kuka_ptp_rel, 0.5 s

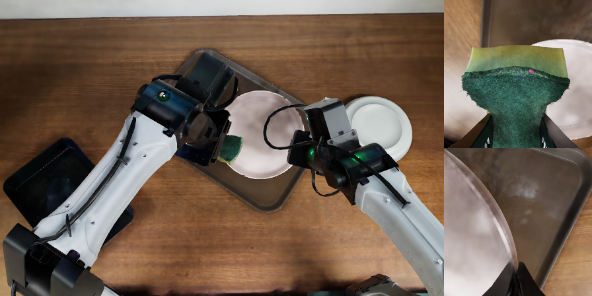R joints 20 76 52 -37 3 34, 313 -143 148, 48 11 -87, -19 -96 -23, 4. L joints -33 96 91 -68 7 -98, 298 33 216, 16 -26 -95, 88 -39 26, 34. Camera 17 33 921, 36 -2 -93, -2 -100 1

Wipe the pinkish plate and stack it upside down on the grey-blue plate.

R: PTP_REL {A1 -9.97, A2 1.70, A3 -1.55, A4 20.96, A5 -1.71, A6 -31.74}
R: GRIP(0.0)
L: PTP_REL {A1 13.04, A2 12.20, A3 9.70, A4 -0.21, A5 2.89, A6 12.94}
L: GRIP(31.8)
